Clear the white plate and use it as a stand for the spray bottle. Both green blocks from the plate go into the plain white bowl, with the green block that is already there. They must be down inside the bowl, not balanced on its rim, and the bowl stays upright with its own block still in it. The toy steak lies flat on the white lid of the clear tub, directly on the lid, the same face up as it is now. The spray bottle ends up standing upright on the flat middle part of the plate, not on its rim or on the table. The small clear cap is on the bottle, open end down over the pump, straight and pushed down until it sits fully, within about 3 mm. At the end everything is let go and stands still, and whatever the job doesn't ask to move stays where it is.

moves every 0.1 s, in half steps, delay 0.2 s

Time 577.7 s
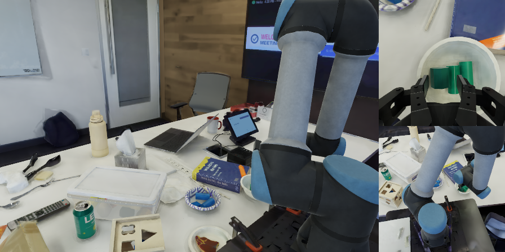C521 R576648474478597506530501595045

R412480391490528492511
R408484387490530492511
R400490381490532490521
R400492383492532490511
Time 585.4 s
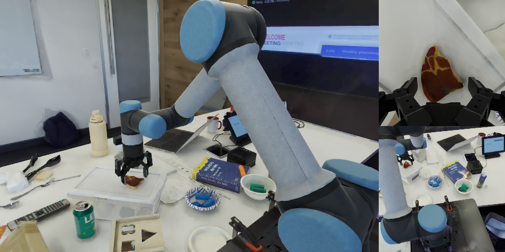C521 R451639455502600498579500561080

R500476502
R500454502
R508446500
R514454500500504500500
R552464494500512502500
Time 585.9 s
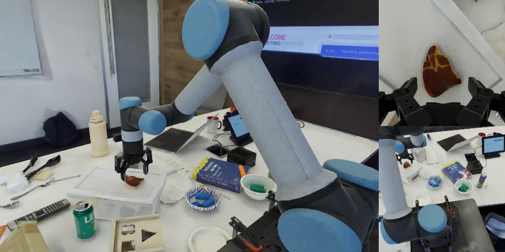C521 R451632455502600498579500561080

R582466489500522504500
R620466486498530506500
R630464490498534506500
R642466495498538506500
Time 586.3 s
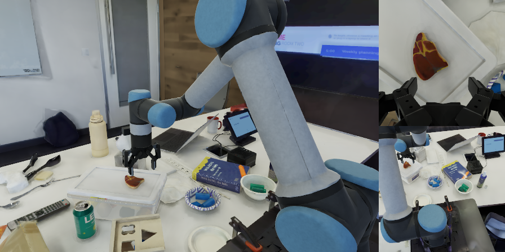C521 R463627453500600498586501552080

R640468497498538506500
R640472503498538508495
R640472505498538508495
R640476509496540508491
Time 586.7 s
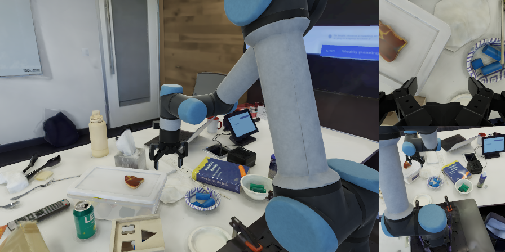C521 R492621453494600497596506528077

R640476511496540506500
R639478517494540506493
R639478519496540506500
R637482523494540508493
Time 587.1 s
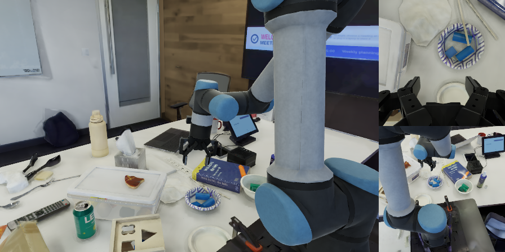C521 R514617454490599497599510506070

R639484525494540506500
R637486531492540506492
R637486533492540506500
R635488537492540508492
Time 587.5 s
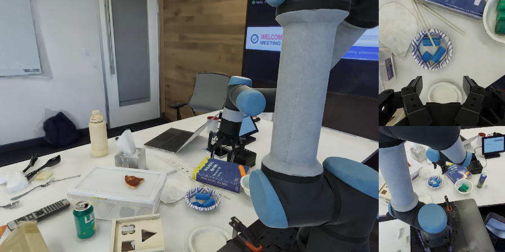C521 R542613460485599496596514478061

R633490539492542508500
R632492546490542506493
R630494550490542506500
R630498554488540506492
